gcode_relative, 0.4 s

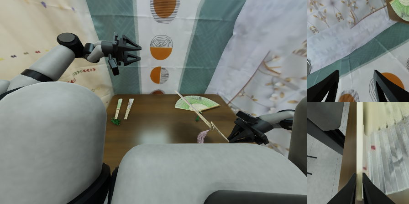R 202 -281 149, -26 73 -64, 95 6 -32, 9. L 470 120 414, 13 -98 -16, 39 20 -90, 49. Base. Camera 63 58 533, 70 0 -72, -1 -100 0

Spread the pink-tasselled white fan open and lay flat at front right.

T1 G91 G1 X-14.0 Y-53.7 Z-7.4 A-9.8 B-4.4 C4.9 S0.0
T2 G91 G1 X0.0 Y0.0 Z0.0 A0.0 B0.0 C0.0 S49.9
